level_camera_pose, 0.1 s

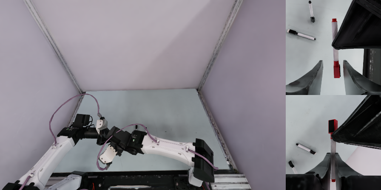R -163 667 281, -57 77 28, -62 -63 46, 8. L -197 673 291, 92 37 12, 18 -12 -98, 33. Camera 864, -3 74 68, 100 3 0
R459667320443577528438437546008 L451668323592537512518488402033

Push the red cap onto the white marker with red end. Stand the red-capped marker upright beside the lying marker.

R460665321443576531438436545000 L450671322591540512520484403034
